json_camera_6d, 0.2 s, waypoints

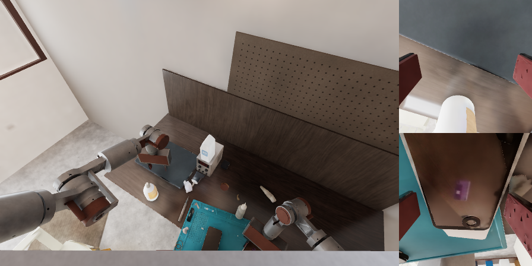R 234 510 822, -19 78 59, 75 50 -42, 73. L -219 185 1014, -1 64 77, 99 9 -7, 78. Base. Camera 981, 1 -64 -76
{"right": {"position": [0.234, 0.510, 0.822], "rotation": [0.628, -0.368, 0.686, 0.755, 0.503, -0.421], "gripper": 0.073}, "left": {"position": [-0.219, 0.185, 1.014], "rotation": [0.117, -0.767, 0.631, 0.993, 0.094, -0.069], "gripper": 0.078}, "base": [0.000, 0.000, 0.000]}

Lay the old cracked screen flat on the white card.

{"right": {"position": [0.234, 0.510, 0.822], "rotation": [0.628, -0.368, 0.686, 0.755, 0.503, -0.421], "gripper": 0.080}, "left": {"position": [-0.219, 0.185, 1.014], "rotation": [0.116, -0.767, 0.631, 0.993, 0.094, -0.069], "gripper": 0.078}, "base": [0.000, 0.000, 0.000]}
